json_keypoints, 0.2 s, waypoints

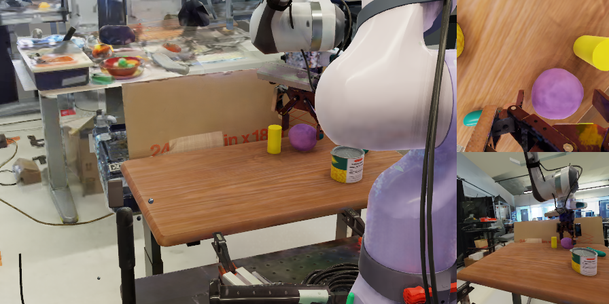R 657 -142 32, 1 0 -100, 82 57 1, 88. Camera -579 413 581, 88 -27 -40, -29 -96 0
{"arm": {"points": [655.9, -141.9, 152.2, 613.2, -173.0, 31.8, 701.6, -111.5, 32.7]}}

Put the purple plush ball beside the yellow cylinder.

{"arm": {"points": [652.4, -140.9, 222.2, 608.0, -171.5, 102.3, 696.4, -110.0, 102.2]}}
